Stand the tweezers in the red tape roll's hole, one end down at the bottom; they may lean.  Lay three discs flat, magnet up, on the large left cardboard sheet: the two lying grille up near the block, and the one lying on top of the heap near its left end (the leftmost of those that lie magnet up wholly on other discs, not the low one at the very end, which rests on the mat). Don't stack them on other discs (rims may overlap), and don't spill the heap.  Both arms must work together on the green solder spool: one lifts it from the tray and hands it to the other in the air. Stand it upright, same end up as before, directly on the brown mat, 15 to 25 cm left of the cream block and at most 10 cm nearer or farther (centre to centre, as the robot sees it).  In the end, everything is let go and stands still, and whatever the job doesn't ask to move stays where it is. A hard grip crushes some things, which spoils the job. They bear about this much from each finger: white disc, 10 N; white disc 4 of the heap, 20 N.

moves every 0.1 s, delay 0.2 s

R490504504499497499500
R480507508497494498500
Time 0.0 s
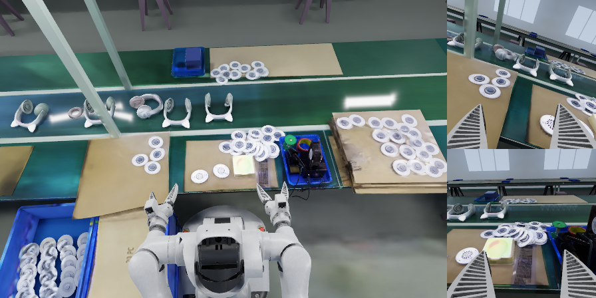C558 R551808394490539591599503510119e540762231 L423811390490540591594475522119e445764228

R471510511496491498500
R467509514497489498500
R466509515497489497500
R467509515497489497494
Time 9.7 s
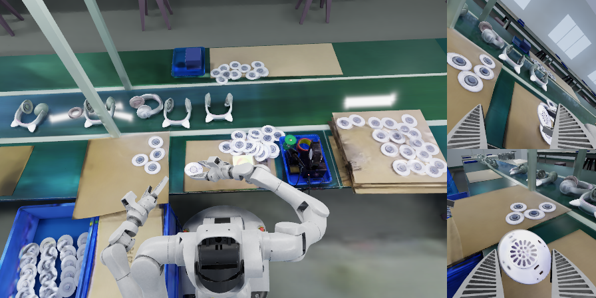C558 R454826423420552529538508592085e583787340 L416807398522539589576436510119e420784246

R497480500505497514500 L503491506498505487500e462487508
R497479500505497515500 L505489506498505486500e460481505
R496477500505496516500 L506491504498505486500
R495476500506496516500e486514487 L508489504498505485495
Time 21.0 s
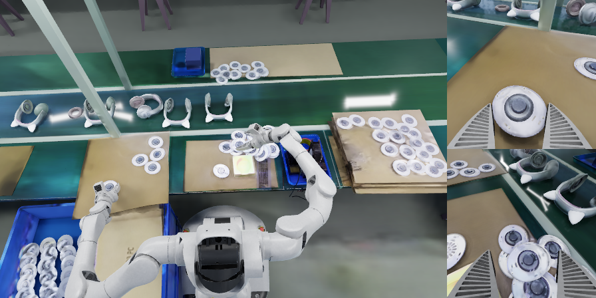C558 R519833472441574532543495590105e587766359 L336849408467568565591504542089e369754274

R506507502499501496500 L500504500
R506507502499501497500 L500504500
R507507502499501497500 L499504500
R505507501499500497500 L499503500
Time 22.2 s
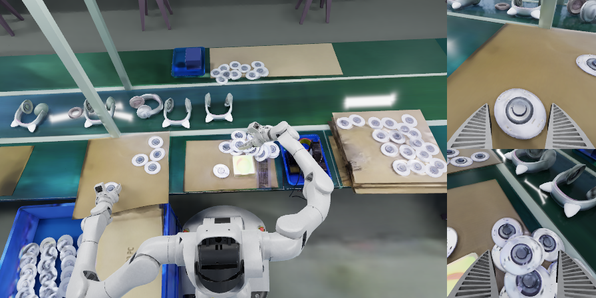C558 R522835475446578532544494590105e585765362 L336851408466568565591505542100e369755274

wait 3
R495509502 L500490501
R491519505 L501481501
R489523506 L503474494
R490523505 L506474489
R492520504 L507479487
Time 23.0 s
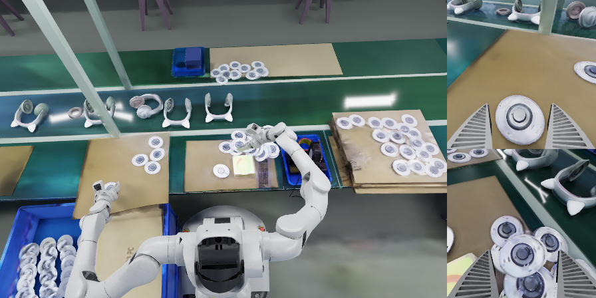C558 R520840475446578531544494590105e582766363 L335844409466567566591505542100e369754273

R495511503 L505491490
R497506502 L504494491
R499506501 L503491491
R500506501 L503490491
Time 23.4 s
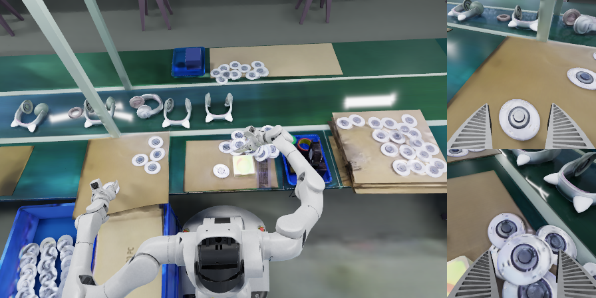C558 R517847476446578531543494590105e578769363 L337836406466567566591505542100e370751269

R500505500 L503493492
R500504501 L503495493
R500503501 L503496494
R500503501 L502497495
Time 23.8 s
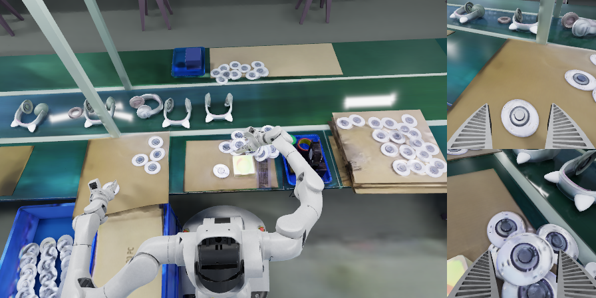C558 R517848477446578531544494590105e577769363 L338831404466567566591505542100e371750266

R500503500 L502498495
R500503500 L502498495
R500503501 L502497495
R500502501 L501498496
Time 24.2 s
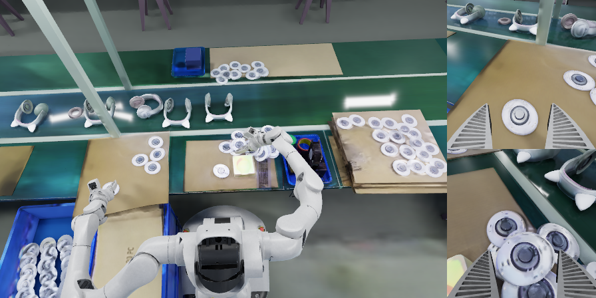C558 R517849476446578531543494590105e577769363 L338829403466567566591505542100e371749265

L501500497
L501501497
L501501498
L501502498
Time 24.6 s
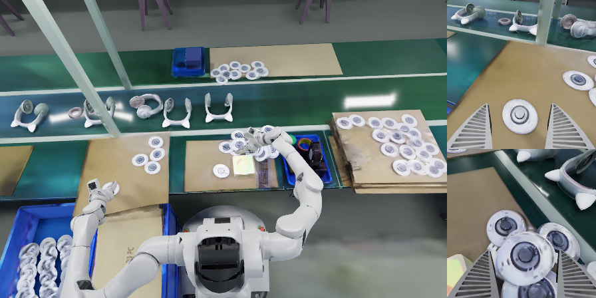C558 R517850477446578531544494590105e577770363 L339828402466568565591505542100e371749264

L501502498
hold
hold
hold
hold
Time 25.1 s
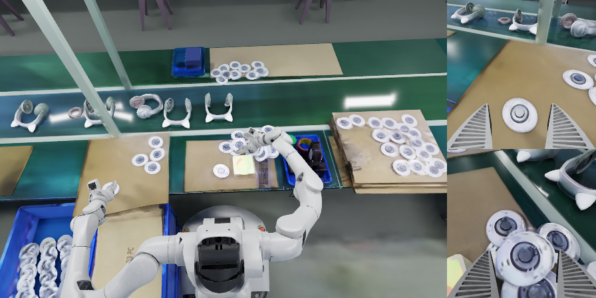C558 R517850477446578531544494590105e577770363 L339829402466568565591505542100e371749264

R500500500500500500494
R500500500500500500494
hold
hold
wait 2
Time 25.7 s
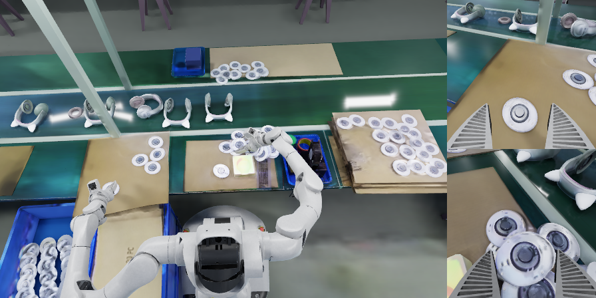C558 R517850477446578531543494590100e577770363 L339829402466568565591505542100e371749264

R500500500500500500494
R500500500500500500494
hold
hold
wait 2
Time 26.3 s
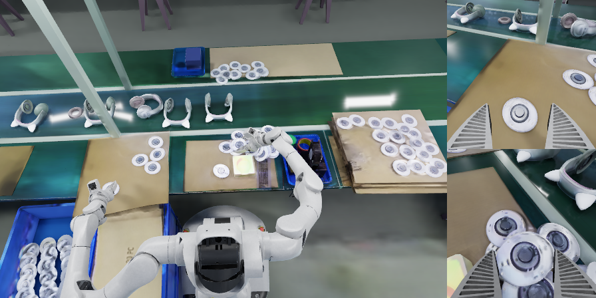C558 R517850477446578531543494590094e577770363 L339829402466568565591505542100e371749264

hold
hold
hold
hold
R500500500500500500506
R500500500500500500506
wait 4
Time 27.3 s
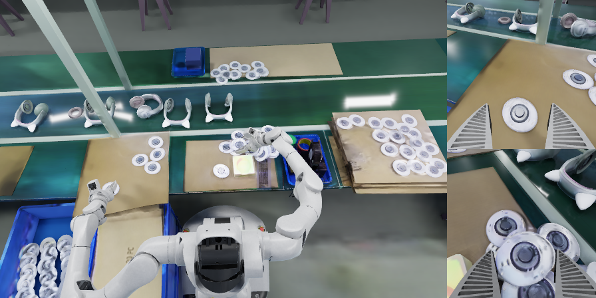C558 R517850477446578531543494590098e577770363 L339829402466568565591505542100e371749264

R500500500500500500493
R500500500500500500493
hold
hold
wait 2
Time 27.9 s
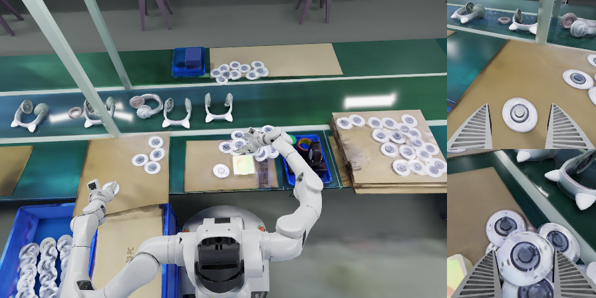C558 R517850477446578531543494590093e577770363 L339829402466568565591505542100e371749264

hold
hold
hold
hold
R500500500500500500505
R500500500500500500505
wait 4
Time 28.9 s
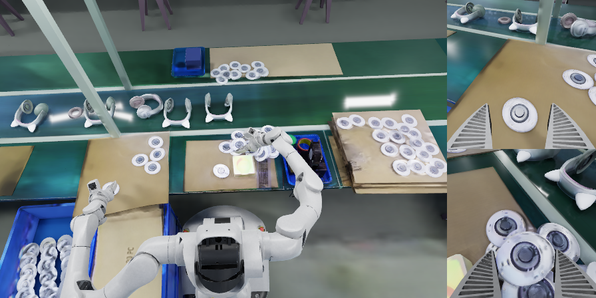C558 R517850477446578531543494590096e577770363 L339829402466568565591505542100e371749264

R500500500500500500494
R500500500500500500494
hold
hold
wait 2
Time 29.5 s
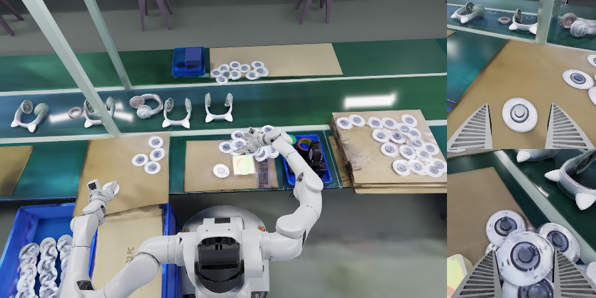C558 R517850477446578531543494590093e577770363 L339829402466568565591505542100e371749264

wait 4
R500495500
R500490500
R498469499
R495449499
R484457495
R473475490500501502500
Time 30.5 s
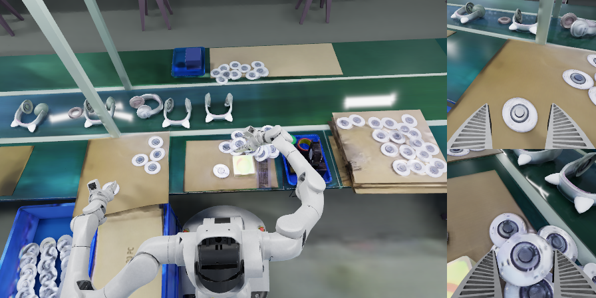C558 R517843476447579531543494590093e579768363 L339829402466568565591505542100e371749264

R468485486
R468493483499500502500
R466497483
R464500483499500502500e490515496
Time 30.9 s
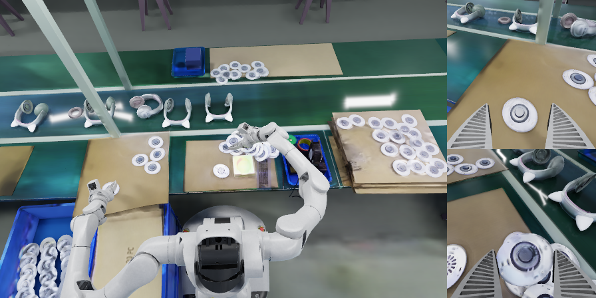C558 R507833472446578532544494590092e581767363 L339829402466568565591505542100e371749264

R476499488e492512496
R477503487499500502500
R473500487
R464500482500500502500
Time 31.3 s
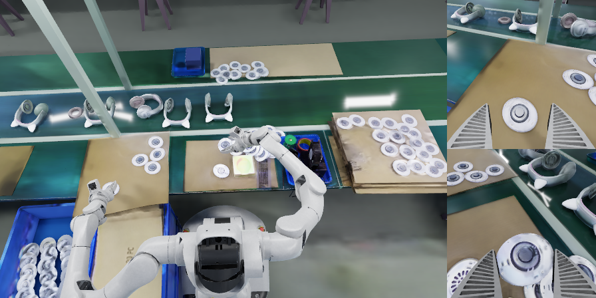C558 R496833466444577531544495590092e578771362 L339829402466568565591505542100e371749264

R476499487
R476500487
R471499486499501502500
R463498481499500503500
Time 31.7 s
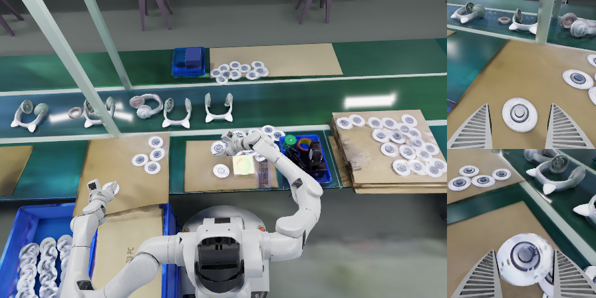C558 R486834461444576532544495589092e575774361 L339829402466568565591505542100e371749264

R476499487
R476499487
R471499486499501502500
R463499481499500503500
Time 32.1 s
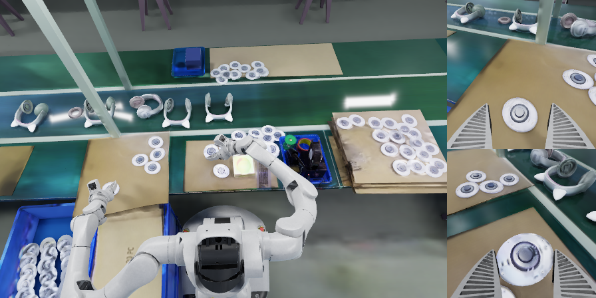C558 R476834456443575532545496589092e570778360 L339829402466568565591505542100e371749264

R476499487
R476499487
R471499486500500502500
R463498481
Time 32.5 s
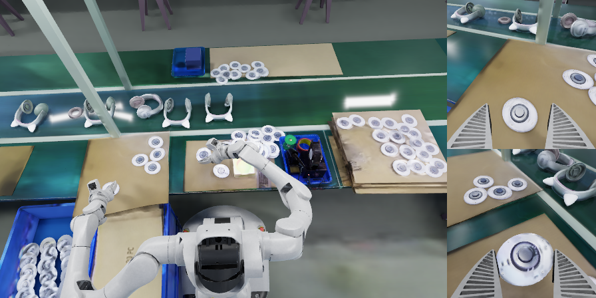C558 R465834450441574533545497589092e564781359 L339829402466568565591505542100e371749264

R477499487
R476498487499500502500
R471499485
R464499481499500503500e481505498
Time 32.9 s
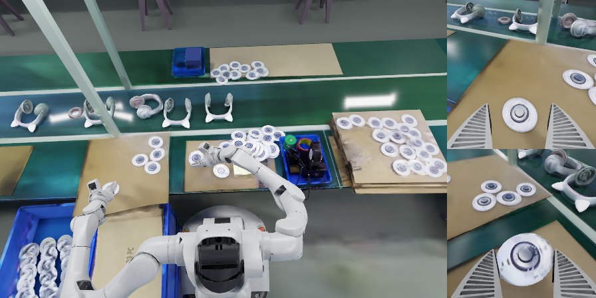C558 R455834445440573533545497589092e558784357 L339829402466568565591505542100e371749264

R476499487e491501501
R477499488
R471498487
R464501480499499502500
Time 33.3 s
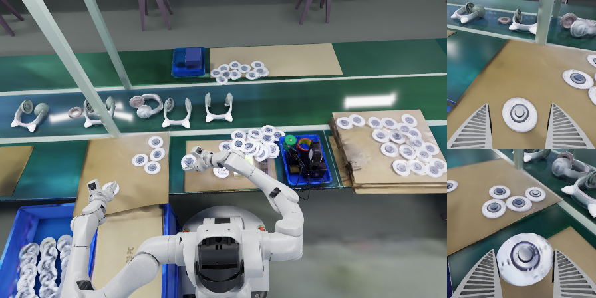C558 R444834440439572533546498589092e552786356 L339829402466568565591505542100e371749264

R477502485
R477502487
R471501486499500501500
R465502481e480501496
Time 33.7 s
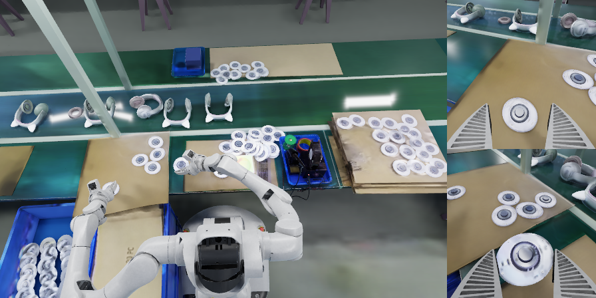C558 R434834435437571533546499589092e545787354 L339829402466568565591505542100e371749264

R479502488e490499499
R477498489500500502500
R471498488
R464501481499500502500
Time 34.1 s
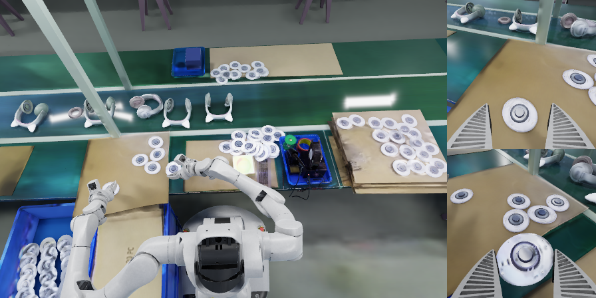C558 R424835429437570533546500589092e538788352 L339829402466568565591505542100e371749264

R477500489
R478504489e491499498
R473508488501500501500e488499496
R466507485
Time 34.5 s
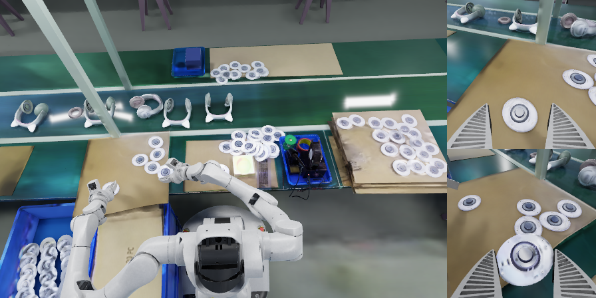C558 R413836424436570533547502588092e531788349 L339829402466568565591505542100e371749264

R479503491
R485511492
R486519494
R486521493
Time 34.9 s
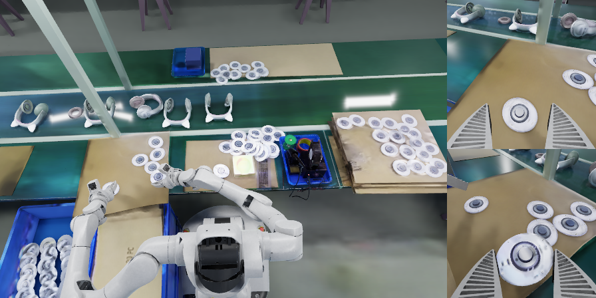C558 R404839419435569533546501589092e526788347 L339829402466568565591505542100e371749264

R488515494
R490512495499500501500
R493511496
R497510498
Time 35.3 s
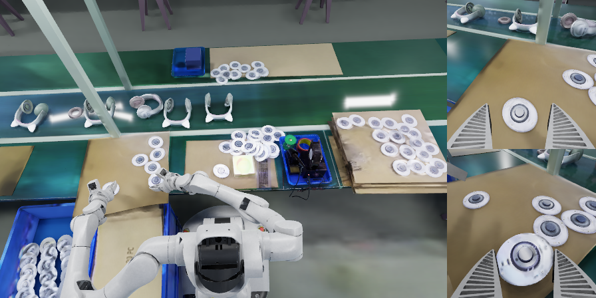C558 R399846417435569533547501588092e524788345 L339829402466568565591505542100e371749264

R498508498
R498506498
R498506498
R498506498
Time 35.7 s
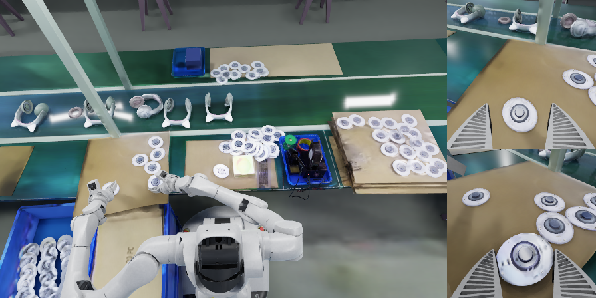C558 R398850416435568533547502588092e523789343 L339829402466568565591505542100e371749264

R498506499
R497505499
R498503499
R499501498500500500513
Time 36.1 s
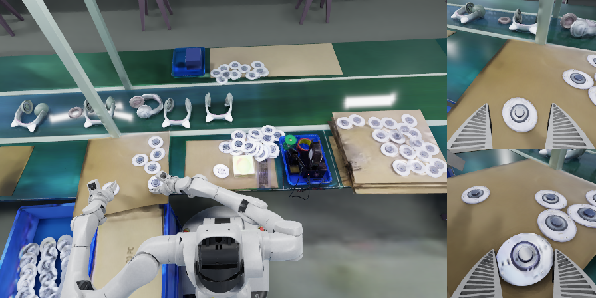C558 R398852416435568533547502588092e523789343 L339829402466568565591505542100e371749264

R499500498500500500513
R499500499500500500508
hold
hold
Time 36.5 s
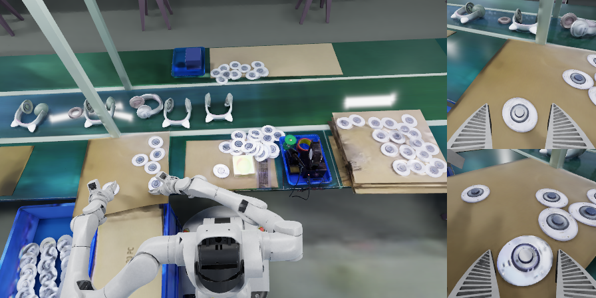C558 R398853416435568533547502588103e523789343 L339829402466568565591505542100e371749264

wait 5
R500488500
R501477500
R512463502500498501500
R524458504500496500500
R534474508500495499500
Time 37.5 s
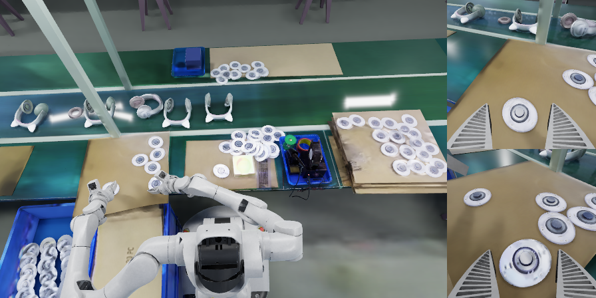C558 R398847415435568533546502589104e524789344 L339829402466568565591505542100e371749264

R536491508500495499500
R540499510500495499500
R527498508500497499500
R526497509500497499500
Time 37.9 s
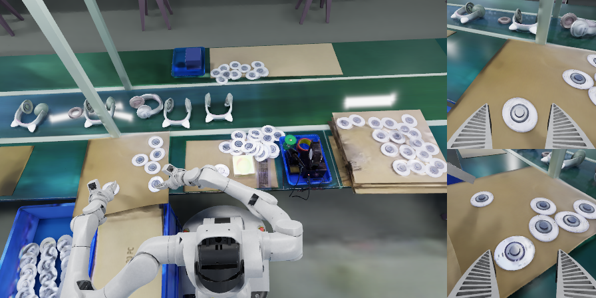C558 R410839417433569528540502592104e534788350 L339829402466568565591505542100e371749264

R530496505499495500500
R538498510500495500500
R525498507
R525498506500497499500
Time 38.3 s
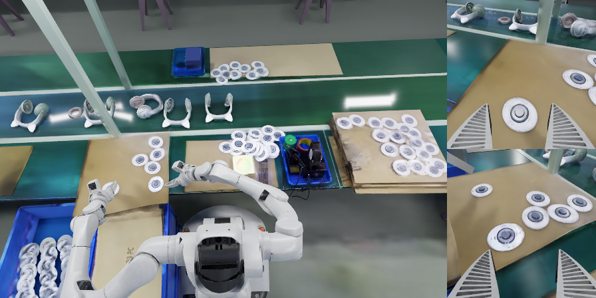C558 R422839420433570523534502594104e546787354 L339829402466568565591505542100e371749264

R529497504499495499500
R536498509500495499500
R524498507500497500500
R525498508501497500496
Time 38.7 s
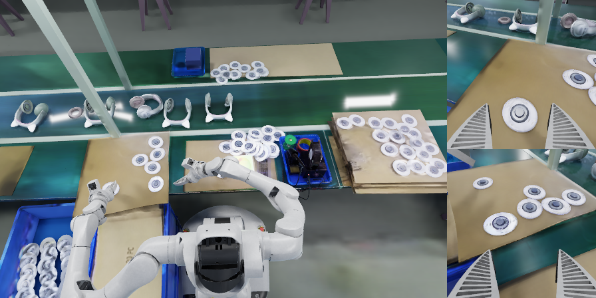C558 R434839422432571519529502596104e557784357 L339829402466568565591505542100e371749264

R531497506500495500500
R538498510501495499500
R526497509501497499500
R525497508501497499500
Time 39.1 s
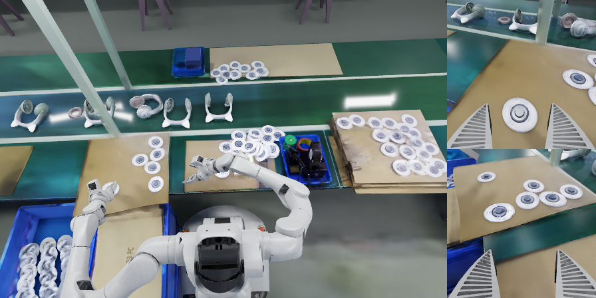C558 R445839424431571514523503597100e567780358 L339829402466568565591505542100e371749264

R530498507500495499500
R538499511500495499500
R526498510
R526498509501497499500
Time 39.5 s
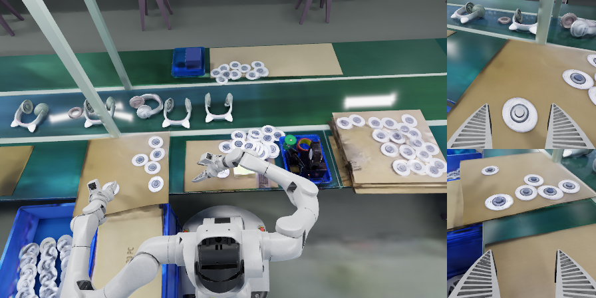C558 R456839426432572510516503599100e575776359 L339829402466568565591505542100e371749264

R531499507500495499500
R539498511501496499500
R526498509
R526499508500497500496
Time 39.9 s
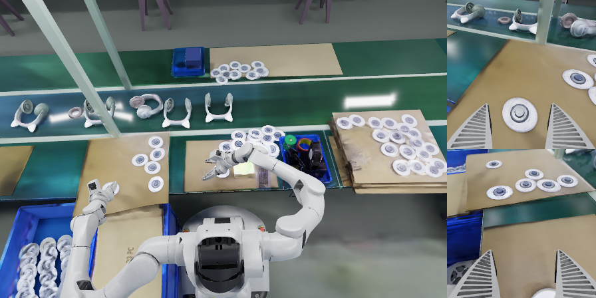C558 R468840429432573506511502599100e581772359 L339829402466568565591505542100e371749264

R531499506500495500496
R536498510501496499500
R525498508500497499500e503498499
R521498507500497499500e501500500
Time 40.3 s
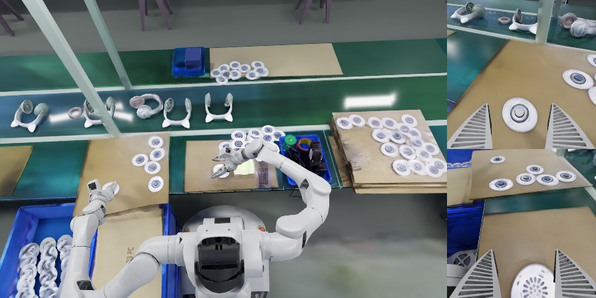C558 R479840432432573502505502600097e586769358 L339829402466568565591505542100e371749264

R517497504
R517498505500498500500
R515497506
R512496506501498500500
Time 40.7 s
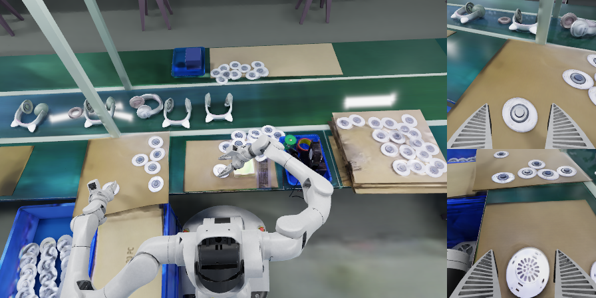C558 R488840433433574499501503600097e587768357 L339829402466568565591505542100e371749264

R510497503
R508498503
R507499502
R507499502500499500500
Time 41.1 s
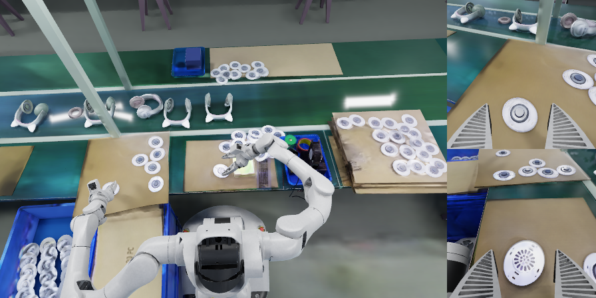C558 R492840435433574498499502600097e588768358 L339829402466568565591505542100e371749264

R507498502
R506498502500498500500
R504498502
R501498502
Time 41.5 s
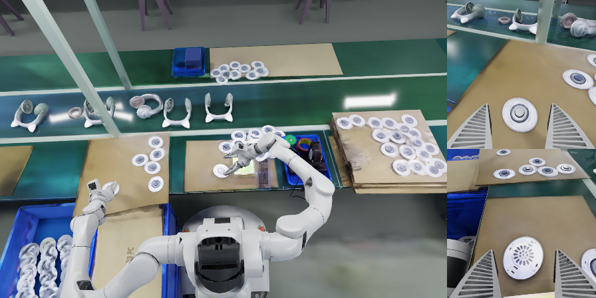C558 R495840435433574497498503600097e588767358 L339829402466568565591505542100e371749264

R500498501
hold
hold
hold
hold
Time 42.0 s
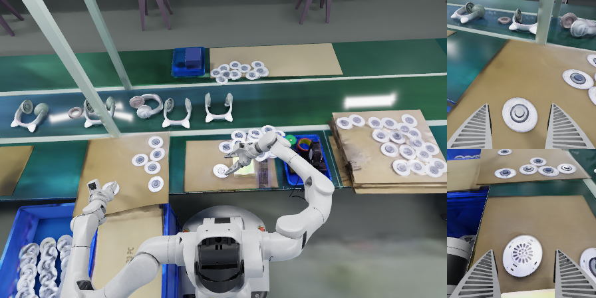C558 R495840436433574496497503600097e587767358 L339829402466568565591505542100e371749264

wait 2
R494509499
R489517498
R491514498
R494513498
R495514499
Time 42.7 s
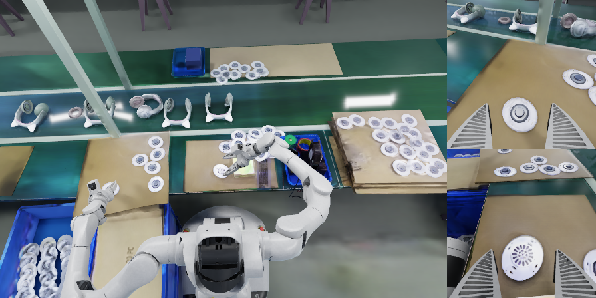C558 R493843436433575496497502600097e586768358 L339829402466568565591505542100e371749264

R495515498500501500500
R496512499
R497511499
R498509499
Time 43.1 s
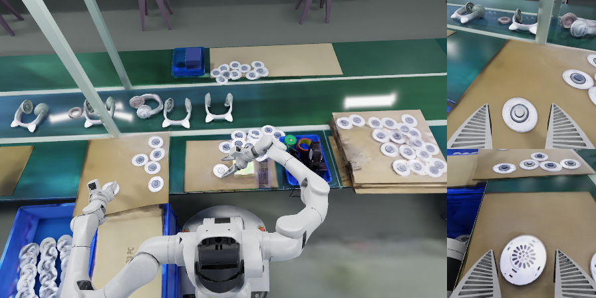C558 R491847435433575497497502600097e584770358 L339829402466568565591505542100e371749264

R499508499
R500507500
R500507500
R499507500
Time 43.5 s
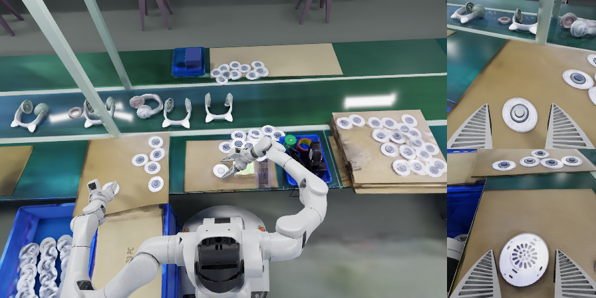C558 R491850435433575497497502600097e583772358 L339829402466568565591505542100e371749264

R499506499
R500504499
R500503500
R500502500
